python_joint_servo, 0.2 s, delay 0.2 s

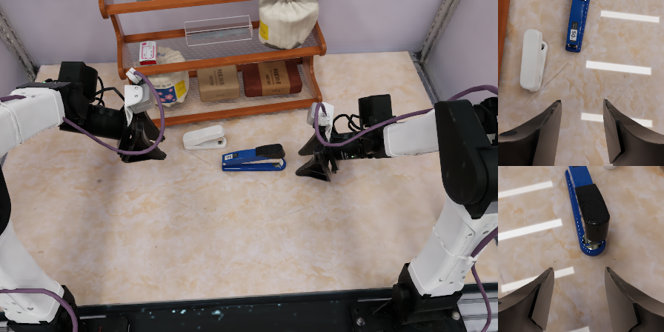R joints 3 102 46 3 -61 -50, 341 -153 57, 23 89 -39, 97 -26 -2, 54. L joints -5 100 69 -38 61 66, 347 148 134, 9 -88 -46, -99 -12 3, 45. Camera -128 -8 745, 56 -3 -83, -6 -100 0
right.servo_j([0.052, 1.783, 0.794, 0.045, -1.073, -0.875])
right.gripper.move(0.054)
left.servo_j([-0.082, 1.744, 1.197, -0.666, 1.061, 1.147])
left.gripper.move(0.045)

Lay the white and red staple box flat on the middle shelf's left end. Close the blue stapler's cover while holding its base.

left.servo_j([-0.083, 1.751, 1.204, -0.665, 1.054, 1.145])
left.gripper.move(0.046)
